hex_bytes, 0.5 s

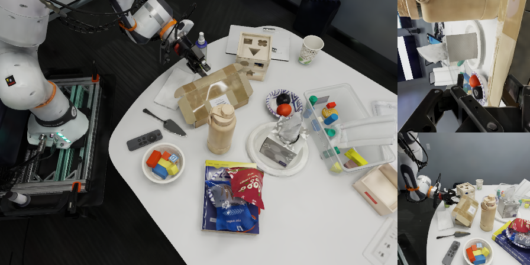R 28 778 674, 65 30 -70, -15 95 27, 62. Camera 918, 0 88 47, 100 0 0

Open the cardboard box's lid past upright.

80080B8018008008004A9
